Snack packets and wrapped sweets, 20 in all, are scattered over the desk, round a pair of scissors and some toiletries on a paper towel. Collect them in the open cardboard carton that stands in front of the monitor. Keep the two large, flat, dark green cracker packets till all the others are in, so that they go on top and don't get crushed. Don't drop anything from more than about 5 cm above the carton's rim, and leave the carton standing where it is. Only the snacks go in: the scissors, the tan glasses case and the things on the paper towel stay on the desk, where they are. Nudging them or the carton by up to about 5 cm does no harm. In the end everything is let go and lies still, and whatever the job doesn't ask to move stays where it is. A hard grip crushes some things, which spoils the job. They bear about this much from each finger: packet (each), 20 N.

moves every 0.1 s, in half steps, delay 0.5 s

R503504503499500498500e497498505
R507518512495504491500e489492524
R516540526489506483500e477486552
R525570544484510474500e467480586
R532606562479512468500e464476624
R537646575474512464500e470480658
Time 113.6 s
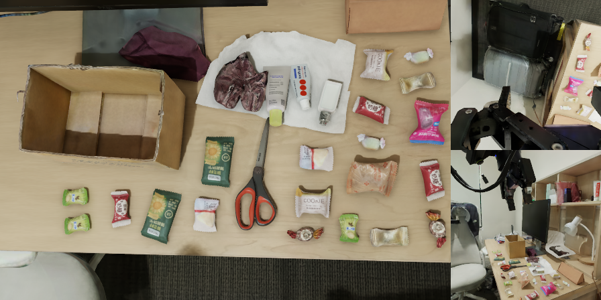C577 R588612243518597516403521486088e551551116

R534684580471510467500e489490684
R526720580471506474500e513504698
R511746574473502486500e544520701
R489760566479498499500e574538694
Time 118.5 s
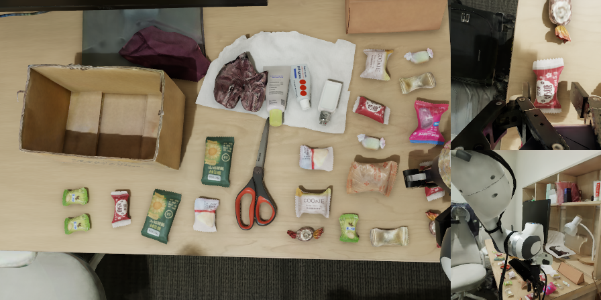C577 R557714273499600500401499488049e593578184

R502518506
R502518506
R502518506
R502518506
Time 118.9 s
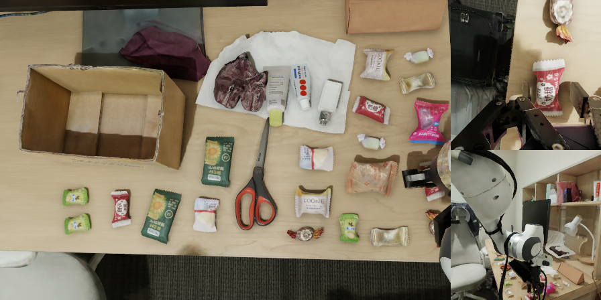C577 R557715273499600500401499488049e593579185

R504516505
R504516505
R504520505
R500500500500500500500
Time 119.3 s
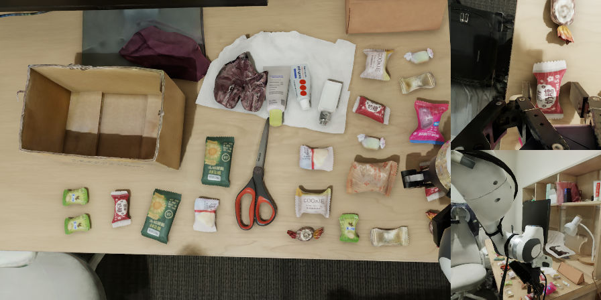C577 R557717273499600500401499488049e593580186

hold
hold
hold
hold
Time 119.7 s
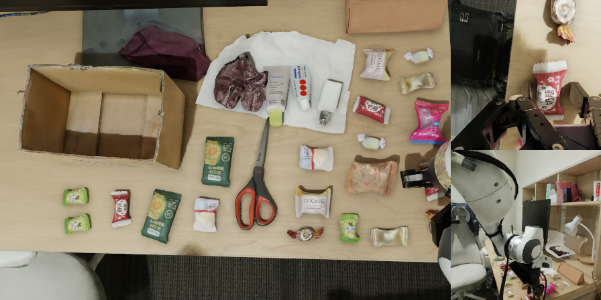C577 R557717273499600501401499488049e593580186

R506498495497500497479
R509494492495498497479
R509492492495498497482
R507494489495498497493
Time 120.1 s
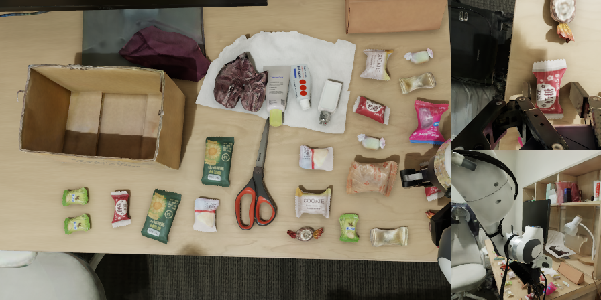C577 R557717273499600501401499488049e593580186

R506496488495498497500
R506496488495496497500
R504482489495496497500
R502468490495496497500
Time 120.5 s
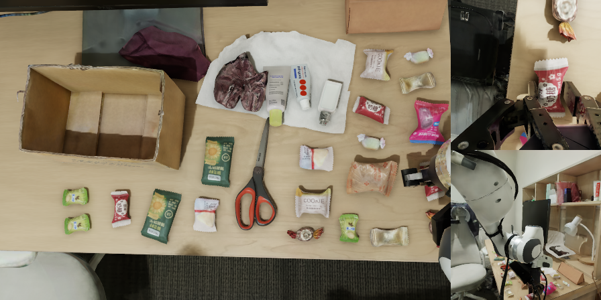C577 R558717274499600501401499489028e593580186

R489438493496496495500
R479410496496496495500
R458388498498496494500
R442378498498496494500
R439392495498496494500
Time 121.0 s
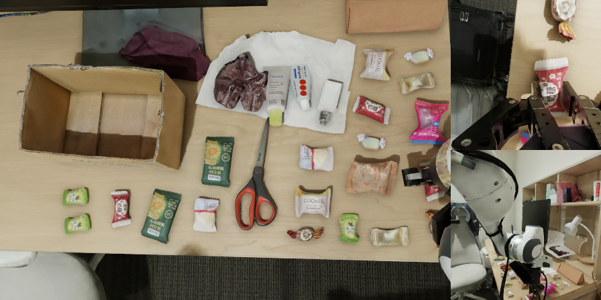C577 R557716274498600501401498489028e592579185

R444410491498496494500
R463436489498496494500
R478456489498498494500
R496474488496500495500
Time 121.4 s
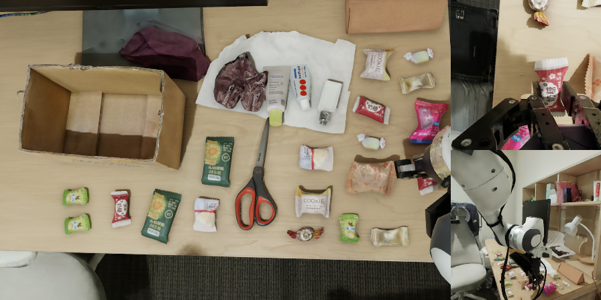C577 R549703277497600501401497489028e589575183

R506486488
R511490488
R511492488
R512490490
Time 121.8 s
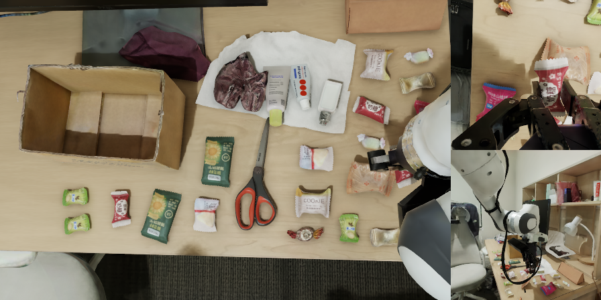C577 R540692278497600502401498487028e584569181

R512490490
R509490492
R506492495
R505494496
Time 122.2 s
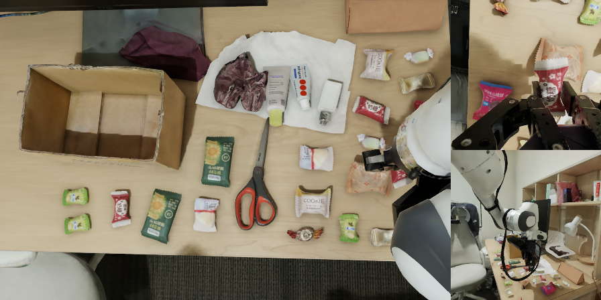C577 R539691277497600501401498488028e583568180

R502498496
hold
hold
hold
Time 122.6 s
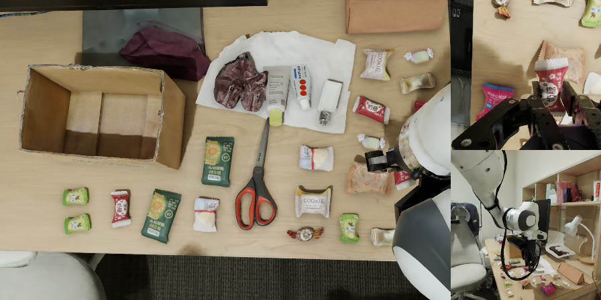C577 R540690276499600500401499488028e583568180

hold
hold
hold
R497500503
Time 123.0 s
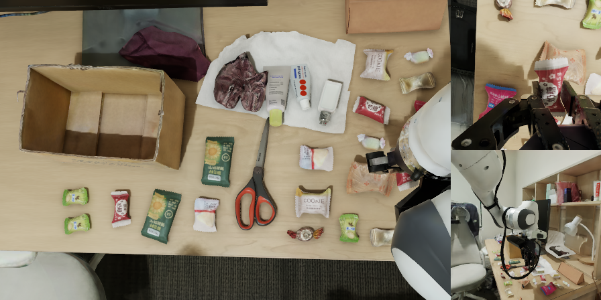C577 R541690276500600500401500488028e582567179

R497500503
R497500503
hold
hold
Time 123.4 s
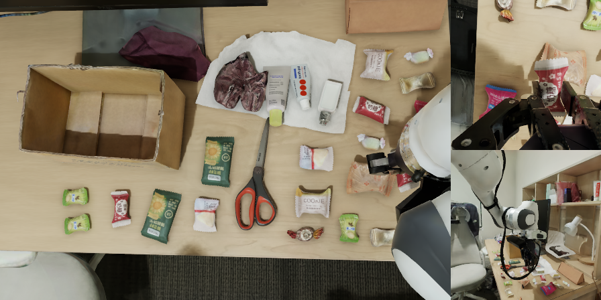C577 R540690276500600500401500488028e582567180

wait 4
R492498509e499502506
R474490526504498502500e494508515
R443478551506498501500e488516533
R406464578507496502500e476526553
R367454599508498504500e463538576
R338450608508500504500e449552593
R313452609505502503500e434564607
R294458602503504503500e417574613
R281466592500506503500e398584616
R273478578498508501500e381592611
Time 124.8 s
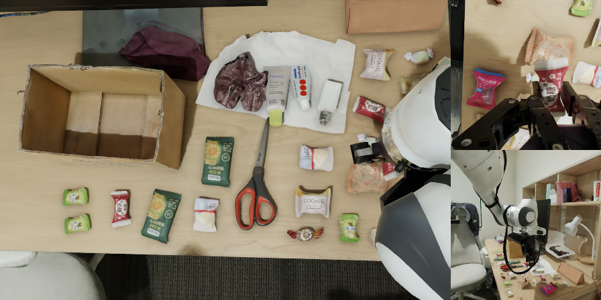C577 R530684283498600505401499483028e578569184

R272490558497510500500e367598602
R277504539494512499500e357600587
R290516520493514498500e350600569
R310528507495514497500e352596552
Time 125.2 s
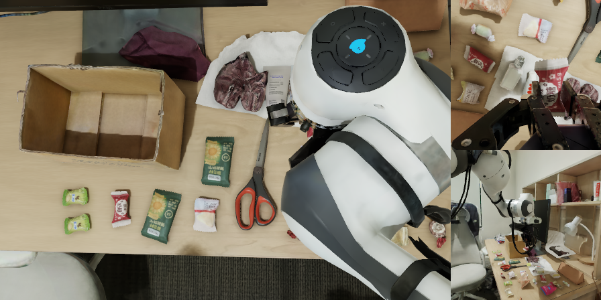C577 R498673296494599510402496480028e567574195

R335534497493514495500e360592536
R366540490494514492500e375584524
R403540494494514492500e394574516
R443542502495514491500e424560510
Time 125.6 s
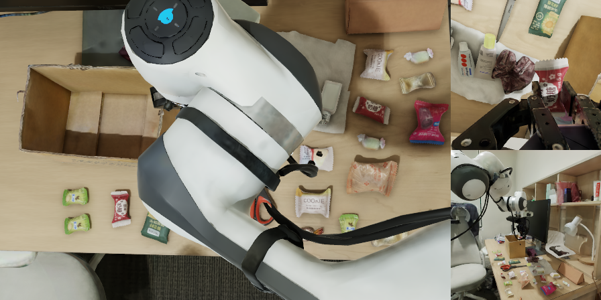C577 R460667299491599511402493480028e549583205

R480540511495514491500e451548509
R507540518497514490500
R518538519498512491500
R518538516498512491500
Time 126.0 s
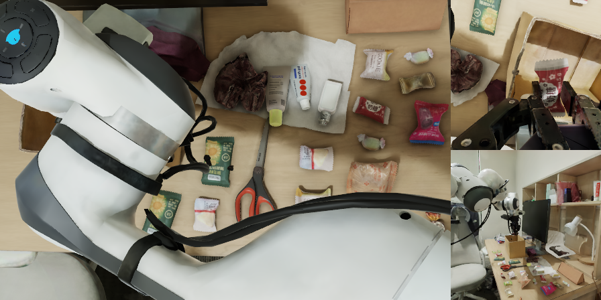C577 R434666295490599509402491481028e533590209

R517538512498510491500
R518538509497510490500
R511534507498508491500
R504524505499506496500
